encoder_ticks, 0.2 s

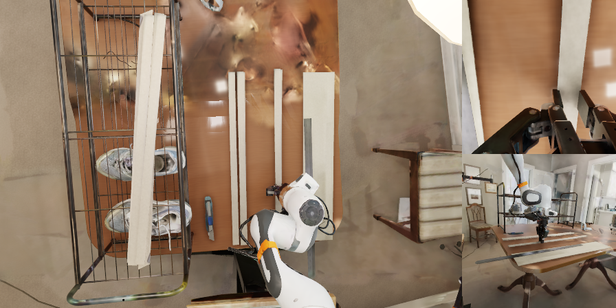R joints 10 34 -13 -121 16 155 -17, 567 -43 20, 1 0 -100, -2 100 0, 24. Camera 792 244 1122, -9 -9 -99, 0 -100 9
2160,2434,1901,666,2231,3808,1851,24

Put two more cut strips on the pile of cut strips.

2198,2403,1892,643,2224,3797,1891,0
